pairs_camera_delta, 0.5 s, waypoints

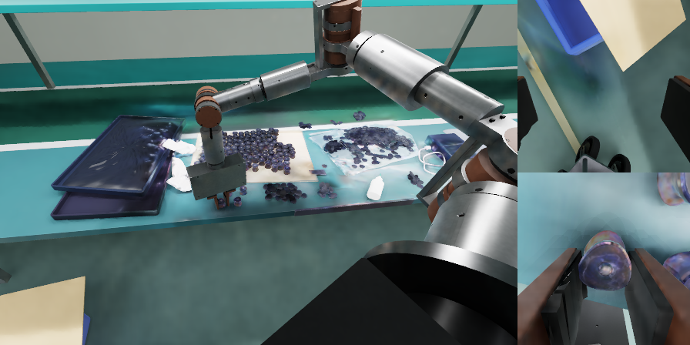R -108 86 719, 0 74 68, 91 -28 31, 21. L -661 414 456, -16 58 80, 24 -76 60, 72. Base. Head -35 43. Camera 582, 0 -73 -68

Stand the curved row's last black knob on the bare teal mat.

R: position x=+0 y=+3 z=+3 grip=+15 | L: position x=+0 y=+0 z=+0 | head pan=+0.2 tilt=+0.0
